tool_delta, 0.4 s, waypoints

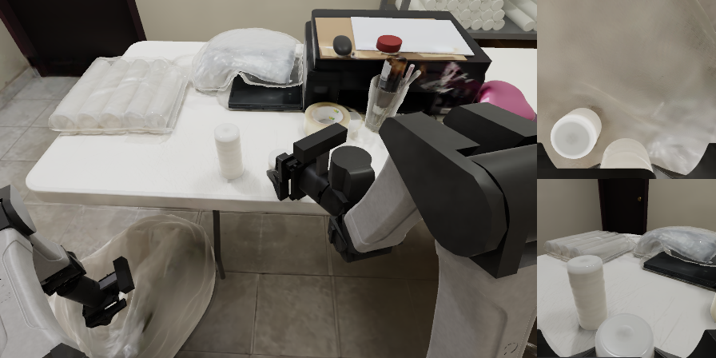R 22 461 442, -58 11 81, 81 2 58, 51. L -457 871 296, 21 97 11, 49 0 -87, 51. Camera 514, -1 74 67, 100 1 0

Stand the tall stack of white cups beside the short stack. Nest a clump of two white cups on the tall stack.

R497427488528501496497 L509488449503498501496
